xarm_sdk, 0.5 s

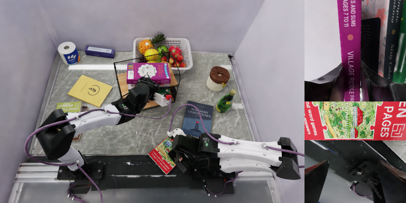R 39 -173 77, 19 20 -96, 66 -75 -2, 88. L 359 -1 256, 85 -46 -24, -27 1 -96, 24. Camera -187 9 973, 51 -3 -86, -2 -100 3
right.set_servo_cartesian([38.7, -172.6, 77.2, -178.6, -15.9, 41.3])
right.set_gripper_position(835)
left.set_servo_cartesian([358.5, -0.6, 256.1, -104.2, -6.7, -116.6])
left.set_gripper_position(223)

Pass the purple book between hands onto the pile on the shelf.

right.set_servo_cartesian([39.1, -179.5, 76.6, -180.1, -15.2, 41.7])
right.set_gripper_position(832)
left.set_gripper_position(0)
